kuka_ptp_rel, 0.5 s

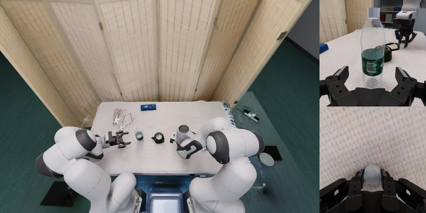R joints -27 17 36 -153 -39 164 -67, 379 -133 28, 0 0 -100, 93 -37 0, 30. L joints 52 23 -14 -139 -66 104 115, 420 294 128, 34 -90 -26, -93 -36 0, 85. Camera -43 0 1138, 62 3 -79, 2 -100 -3

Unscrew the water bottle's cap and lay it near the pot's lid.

R: PTP_REL {A1 -0.17, A2 0.05, A3 0.10, A4 0.01, A5 -0.12, A6 -0.04, A7 0.04}
R: GRIP(0.1)
L: PTP_REL {A1 0.00, A2 0.05, A3 0.00, A4 0.00, A5 0.00, A6 0.01, A7 0.13}
L: GRIP(84.8)
